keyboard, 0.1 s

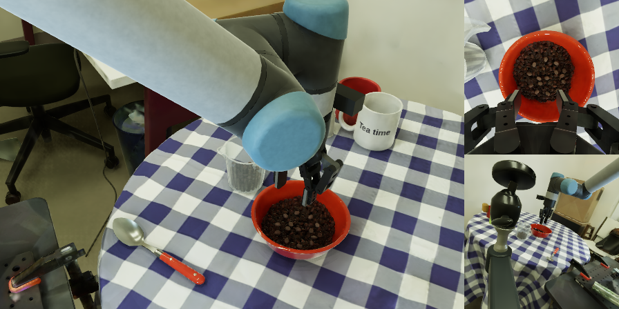R 98 502 515, -1 100 0, 71 0 -71, 46. Camera 617, 0 65 76, 100 0 0

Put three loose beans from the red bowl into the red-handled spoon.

> f4
